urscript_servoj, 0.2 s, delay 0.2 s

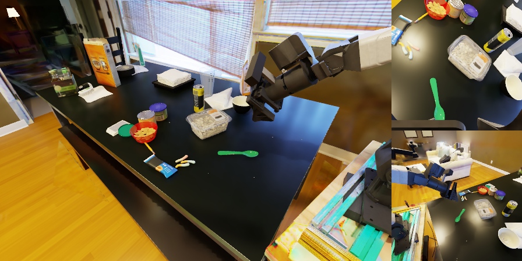R joints 3 75 51 -18 10 -24, 351 -25 216, 74 -12 -66, 21 -89 40, 62. Camera 183 504 524, 51 -63 -58, -80 -60 -5
servoj([0.0588, 1.3045, 0.8915, -0.3219, 0.1690, -0.4123])
rq_move(40)

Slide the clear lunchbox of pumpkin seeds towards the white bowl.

servoj([0.0430, 1.7726, 0.6651, 0.5636, 0.3601, -1.1047])
rq_move(42)
